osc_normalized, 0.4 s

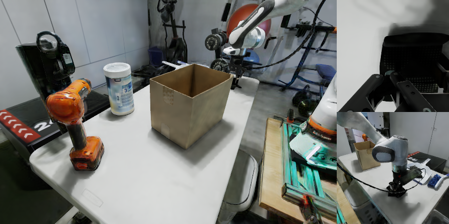R 424 -335 30, -1 1 -100, -100 7 1, 48. Camera 298 749 439, 39 -73 -56, -87 -49 3

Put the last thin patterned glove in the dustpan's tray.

[-0.003, -0.001, -0.055, 0.000, 0.000, 0.000, -0.09]
